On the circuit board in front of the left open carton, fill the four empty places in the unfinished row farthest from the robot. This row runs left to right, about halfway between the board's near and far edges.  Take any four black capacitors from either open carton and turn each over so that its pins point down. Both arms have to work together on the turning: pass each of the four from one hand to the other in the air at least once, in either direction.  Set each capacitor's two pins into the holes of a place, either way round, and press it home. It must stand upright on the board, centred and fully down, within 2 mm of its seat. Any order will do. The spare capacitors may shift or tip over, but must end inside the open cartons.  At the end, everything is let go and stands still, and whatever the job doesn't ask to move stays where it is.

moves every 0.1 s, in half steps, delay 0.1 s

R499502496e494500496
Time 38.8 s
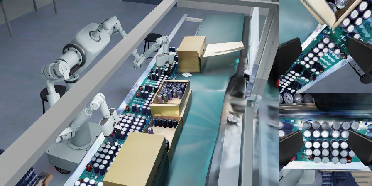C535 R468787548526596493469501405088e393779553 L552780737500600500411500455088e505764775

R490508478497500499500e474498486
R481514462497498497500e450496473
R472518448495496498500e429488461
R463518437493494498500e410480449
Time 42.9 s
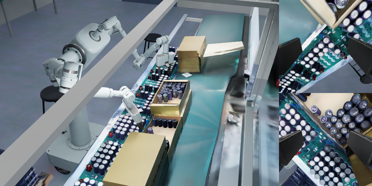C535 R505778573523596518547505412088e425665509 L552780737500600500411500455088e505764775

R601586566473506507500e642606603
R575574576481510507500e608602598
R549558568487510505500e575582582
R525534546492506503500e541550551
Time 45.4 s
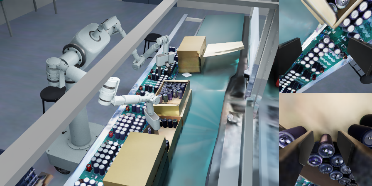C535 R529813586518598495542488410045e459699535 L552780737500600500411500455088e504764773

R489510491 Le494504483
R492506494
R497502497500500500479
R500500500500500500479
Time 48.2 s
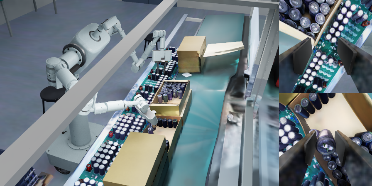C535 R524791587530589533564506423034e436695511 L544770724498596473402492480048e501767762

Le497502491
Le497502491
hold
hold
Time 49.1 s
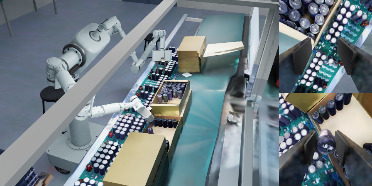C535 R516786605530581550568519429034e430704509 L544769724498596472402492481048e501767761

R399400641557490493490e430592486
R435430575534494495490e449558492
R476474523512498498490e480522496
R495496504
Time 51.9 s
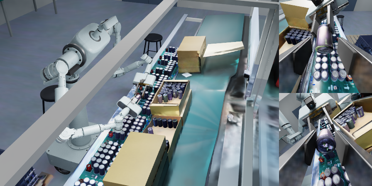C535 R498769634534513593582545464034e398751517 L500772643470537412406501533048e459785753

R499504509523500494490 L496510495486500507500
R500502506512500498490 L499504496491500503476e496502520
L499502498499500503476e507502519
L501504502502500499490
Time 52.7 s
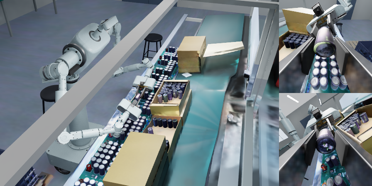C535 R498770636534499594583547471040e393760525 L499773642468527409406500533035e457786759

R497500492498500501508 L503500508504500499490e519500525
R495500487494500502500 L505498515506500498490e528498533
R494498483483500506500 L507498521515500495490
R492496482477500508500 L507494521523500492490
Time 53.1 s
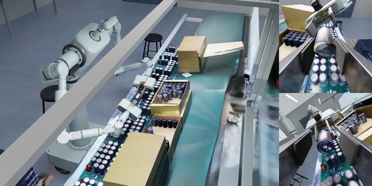C535 R498769634535503594582547468053e394758522 L499774644468532411406499533035e460786762

R495494485482498504500 L506492513516500492490
R495492487477498506500 L506490511522500490490
R495488485468500511500 L505486515531500487490
R494484483463500511488 L510480516533500484490
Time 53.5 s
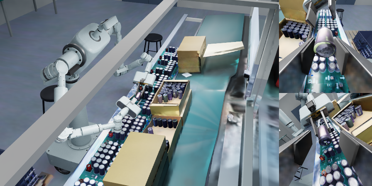C535 R497768631533522592579547460053e398745512 L500773648470550418406498533035e470783761

R496484482463500509488 L510482516533500486490
R496484482463498509500 L509482514533502486490
R498484482463498511500 L509480514533502486490
R500484483465500510500 L509480514533500486490
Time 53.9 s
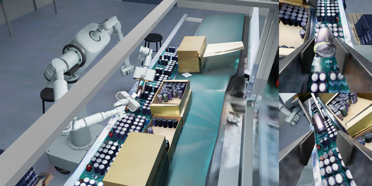C535 R496765627530550582575541448042e409724504 L502770652476572435406498533035e486776755

R500484487465500508500 L508482512533500484490
R500488494480498503500 L503488503518500490490
R502492499 L501492496e503494484
hold
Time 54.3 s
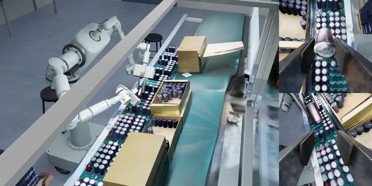C535 R496762625527565571573534441042e418711503 L503767654483585450406500533035e497768746

hold
hold
hold
L506534530513500495490e501504515
L524614612547500484490e500512549
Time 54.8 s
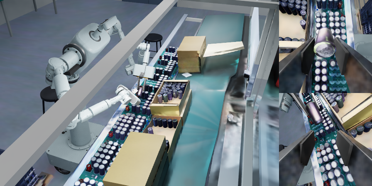C535 R495763625527565571573534441042e418711503 L503768655483586451405500533035e497768747

L536672706581500472490e500520585
L536662756594498467490e498518602
L526610745587500470490e495514595
L513554665557502482490e494506563
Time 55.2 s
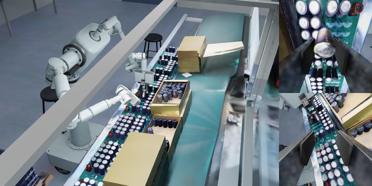C535 R495763625527565571573534441042e418711503 L511799699504600508405501531035e497771762

L503518563521502495490e497502527
L501504508
hold
hold
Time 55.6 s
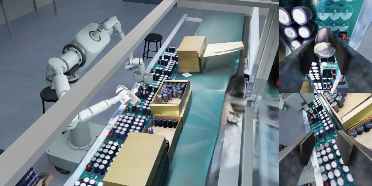C535 R495763625527565571573534441042e418711503 L511804715508596526405499532035e495773769

hold
L501518497498498501490e482512504
L507560495e446532508
L505590502499500503490e419544511
L499574509e431534509
L497532510e470514504
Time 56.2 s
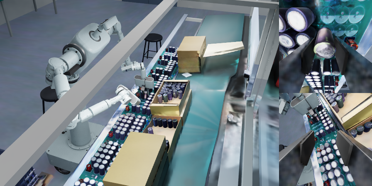C535 R495763625527565571573534441042e418711503 L514816714508597524405500533035e486778770

L497508503
hold
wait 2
R513506494497500499500e508502504
R548524475488502496500e524508513
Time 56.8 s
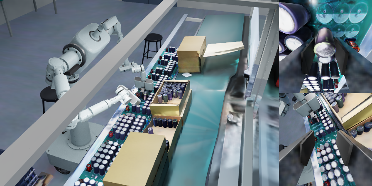C535 R496763625527566571573534441042e419711504 L513819715507597525406499533035e482779771

R592544449475506494500e543518527
R627554426466510493500e561526540
R647560406460514495500e569530552
R650564389456520501500e575532563
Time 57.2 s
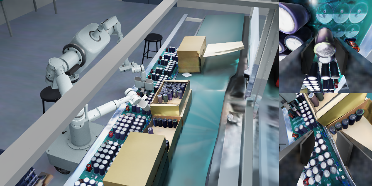C535 R517774610533579552571517431042e428715510 L513819715507597525405499533035e482779771

R636562381456524507500e576532571
R610558379460526514500e573530576
R577556386462528519500e565526577
R543552405467528522500e555524574
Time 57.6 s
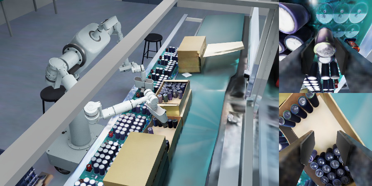C535 R543788582532593516556495417042e443721524 L513819715507597525405499533035e482779771

R516544429476524521500e543520563
R498534452483518519500e532514550
R496520476491510511500e519506531
R498506494498504505500e509502514
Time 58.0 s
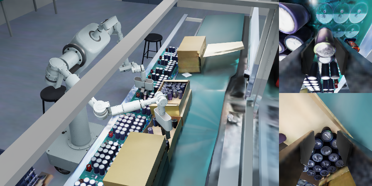C535 R547797567519598495544487411042e452725536 L513819715507597525405499533035e482779771

hold
hold
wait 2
R503508501 L500502500
R503518501 L500504500
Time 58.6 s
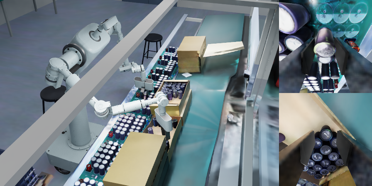C535 R546797567517598494542487410042e453725538 L513819715507597525405499533035e482779771

R501522502 L498506501
R501520502 L498506501e482508491
R506520500 L500506500e479508488
R511518496 L499508498
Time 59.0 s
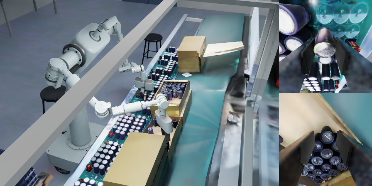C535 R547801567517598495542488410042e453727539 L513820715508597525406499533035e480780771

R509518497 L502508499
R504518499 L500506500
R502518499 L500508500
R502518499 L500508500e483506493
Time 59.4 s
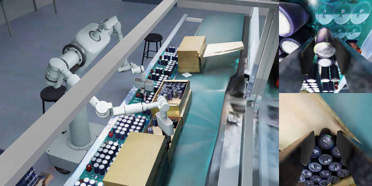C535 R549805566517598495542488410042e453728541 L513822715507597525405499532035e479781771

R502518499 L500506500e480508490
R501516497 L497506499
R499514498 L500506500
R499510498 L500506500
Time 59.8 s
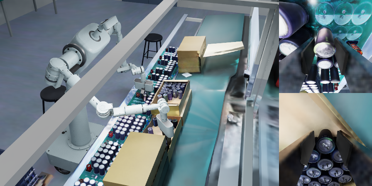C535 R549809566517598495542488410042e453729542 L513823715507597525405499532035e476782770

R500504500500500500482 L500502500500500500514
R500502500500500500482 L500502500500500500507
R500500500500500500490
R500500500500500500490
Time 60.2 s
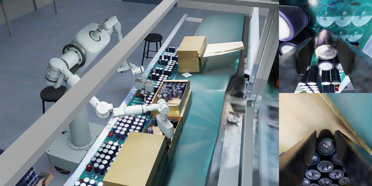C535 R549810566517598495542488410034e453729542 L513823714508597524406499533042e476782770

R500500500500500500490
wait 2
R500492500 L500490500
R499482503 L500480500
R498476501 L501476497e495502480
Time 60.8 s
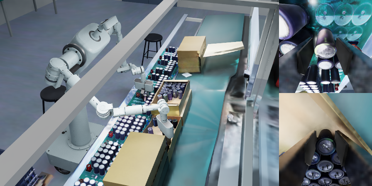C535 R549809566517598495542488410034e453729542 L513822715507597525405499533041e476782769

R501474502 L502474499e493502479
R501474502 L499474498
R499474503 L499476496
R498474501502516499490 L499476492
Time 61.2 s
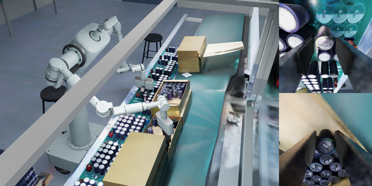C535 R549804567517598495543488411034e454727541 L513817715507597525405499532041e476782766

R500474500506532498490 L499476490
R501474502506524498490 L498478488500500500506
R498474501502514499490 L499480485500500500506
R498474501499506498490 L498480482
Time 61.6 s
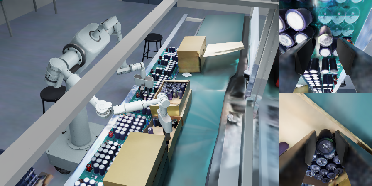C535 R548799568517598495527490404034e454726540 L512812713507597525405499532046e477781762

R499474503 L498482482e493500467
R499474504517500494490 L497484480e491500467
R500472506532500489490 L495486479
R496474499534502488490 L495486479
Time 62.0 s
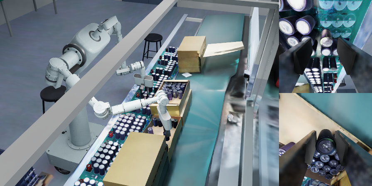C535 R548792569520598503525498403034e451726537 L512808709507597525405499532047e476781756

R494476500535502490490 L497484478
R497488497519500493490 L498490488
R499498496 L499498496
hold
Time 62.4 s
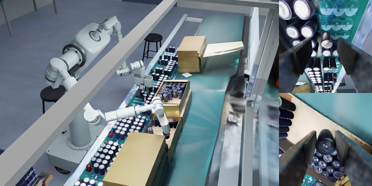C535 R547789568526594520525514404034e444729529 L511806706507597525405499532047e477780752

hold
hold
R497500510502500499490e497504499
R487500541509496497490e486518496
R471500576520492491490e467536490
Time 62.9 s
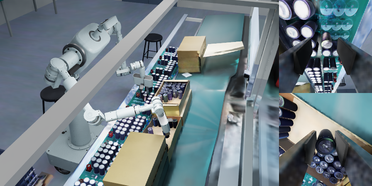C535 R547788571527594523526515405034e442731529 L511806706507597525405499532047e477780752

R451496608528488488490e451550487
R427486625532488489490e440554485
R408474638537486489490e431556484
R389464638537484491490e425554486
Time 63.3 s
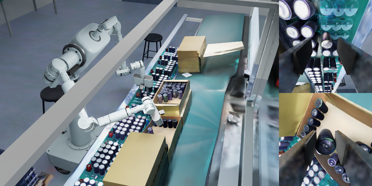C535 R535785596532583546537533413034e432741527 L511806706507597525405499532047e477780752

R378454629538486493490e421550487
R375448615537488496490e424542488
R384450593532488500490e435532491
R407460568523490500490e451522494
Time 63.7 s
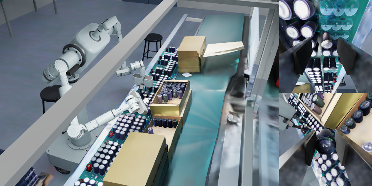C535 R509774624530565570547554430034e417750524 L511806706507597525405499532047e477780752

R444476539513496500490e472512497
R479492512e489504500
hold
hold
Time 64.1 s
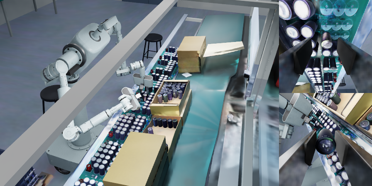C535 R499770631527559576549560437034e411753523 L511806706507597525405499532047e477780752

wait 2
L499500484493500505500e498500494
L488496436472502512500e492500482
L474482382448502522500e483500468
L464454343430502529500e474498456
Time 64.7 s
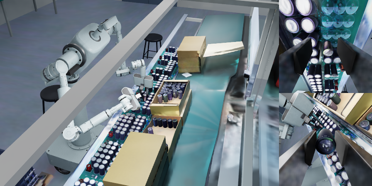C535 R499770631527559576549560437034e411753523 L509805695501600510406498533047e475780749

L465418326419500530500e470496451
L469384333417498529500e470494449
L477366360422496525500e469494454
L487378401439494519500e474494462
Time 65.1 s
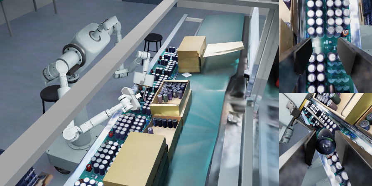C535 R499770631527559576549560437034e411753523 L502785659481585451406498534047e470779739

L496420446463496511500e485496476
L499472484487498505500e495498491
L499496498
hold
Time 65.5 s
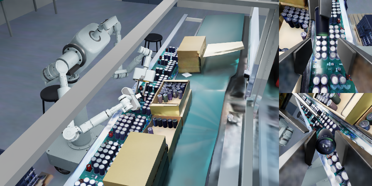C535 R499770631527559576549560437034e410754523 L502771648477569432405500532047e467778735

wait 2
R499500504513498495490 L498502494491500503500
R499500509526498491490 L496504489479500507500
R496504508531502491490 L494508489475500509500e486524562
R497504510533502491490 L494510487476500510500e492524575
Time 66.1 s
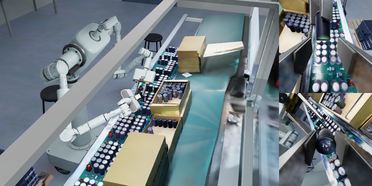C535 R499769632529546584553565446034e404758525 L501770646474560424405501532047e463780738

R497506510533500491490 L493514492478502510500
R499504509535500490490 L495510491475500509500
R500504511535500490490 L494510489474498511500e480516558
R500504511533500493490 L494510489474500511500e489514567
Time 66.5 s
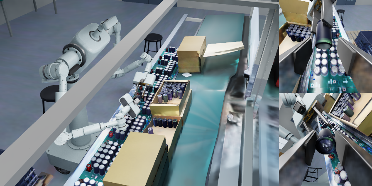C535 R499770634532521592559572463034e393767533 L500771643471542414405500533047e458784748

R499502509530500494490 L494512496481502507500
R501502508523500494490 L496508495484500508500
R502502506511500496490 L499504496491500505477e498504524
L500504500500500500477e510502522
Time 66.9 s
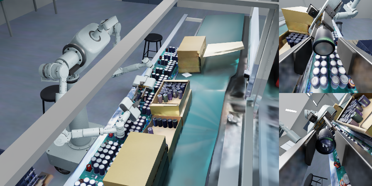C535 R499770636532501595563574477034e388775544 L499773641468528409406500533041e455786756

L498504501502500499490
L498500501500500500490
L500500500500500500490
R499498498500500500521
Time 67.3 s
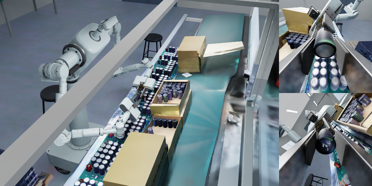C535 R498771636532500595563574478034e388775544 L499773641468527409406499533035e456786758

R499500498500500500521
R497500492496500501508 L503498508502500499490e521500529
R495498487494500502500 L505498515506500498490e530498538
R493496481485500505500 L507500521516500492490
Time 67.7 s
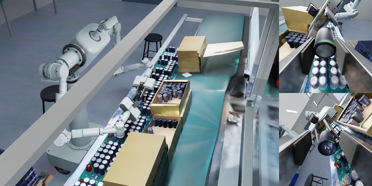C535 R498770635532501595563574477054e388774543 L499774642468529410406499533035e458786760

R493496481477500508500 L507496521523500492490
R495496487482500504500 L506492513517500494490
R495492487477500506500 L506490511522500490490
R492490484466500512500 L505486515531500487490
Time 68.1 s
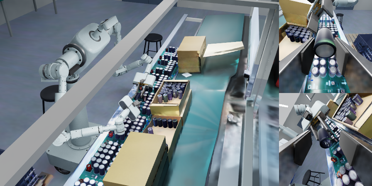C535 R498769632533516593559573466054e391768534 L500773646470544415406498533035e467784762

R492488482463500511490 L510482516533500486490
R494486483463500511490 L510482516533500486490
R496486482463498511500 L509480514533502486490
R498484482465498510500 L508480512533502486490
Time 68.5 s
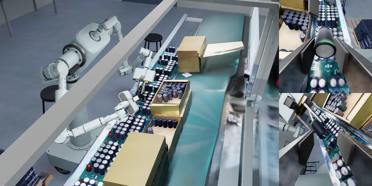C535 R496766628530544585552567447045e400756522 L501771651474567431406498533035e482778756

R499484484465500510500 L510482511533500486490
R497484486465500510500 L508482512533500486490
R500488494480498505500 L504486505518500492490
R503492501e513484494 L502492495
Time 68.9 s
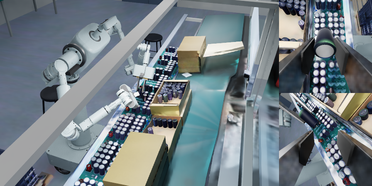C535 R495764624525566571546556431045e413745517 L503768654481584449405499533035e496769747

R500500500e500492494
hold
hold
hold
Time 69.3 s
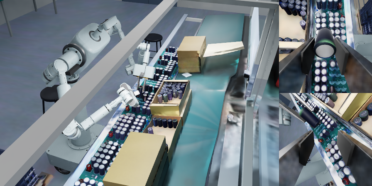C535 R496763625525566571547555431045e415744517 L503767653482585450405500533035e497768746

hold
L504534524513500495490e499504509
L515614592547500484490e499510532
L522674668580500474490e498516554
L526670715595500469490e495518565
L522618708587502470490e493516560
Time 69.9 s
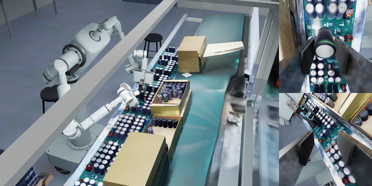C535 R496763625525566571547555431045e415744517 L507793679496599490405500532035e497770752

L513560640554502479490e493510541
L503520552519500493490e496504518
L499504509
hold
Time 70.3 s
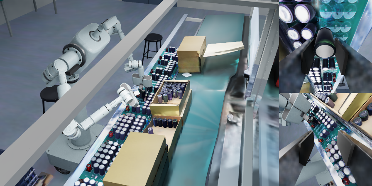C535 R496763625525566571547555431045e415744517 L509805704508597524405500532035e495772760

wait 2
L499520498e482512502
L500560500e439536508
L495586510e408550515
L489570517e422540514
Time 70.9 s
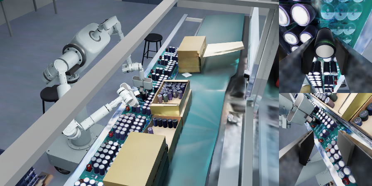C535 R496763625525566571547555431045e415744517 L510813704509597524405501532035e489776761

L491532511e464516506
L495508504
hold
hold
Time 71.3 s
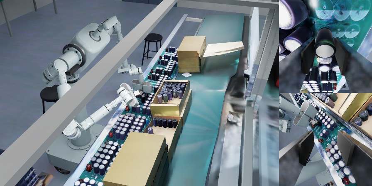C535 R496763625525566571547555431045e416744517 L509820706508597525405500532035e480780763

hold
R511508494497502499500e503500501
R542532475486502496500e518498509
R580558451475504494500e541496520
R607576429465504495500e557494529
R616590409455502499500e571488539
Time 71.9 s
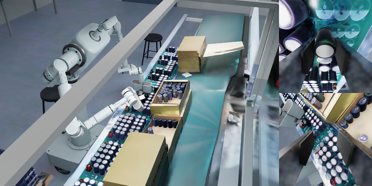C535 R508773616528575559547543423045e421743520 L509820706508597525405500532035e480780763

R614592397449502501500e576480543
R602586386447500506500e577474545
R584574382446498510500e574470548
R564556387449498511500e566470545
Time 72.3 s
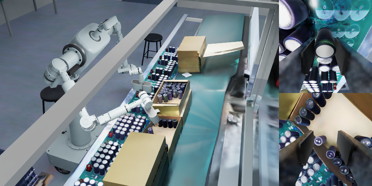C535 R531793591526593525546511412045e437738529 L509820706508597525405500532035e480780763

R544536402455498511500e554472540
R529520424467500509500e540476530
R515508457481500507500e523486517
R506502485492500503500e509494507
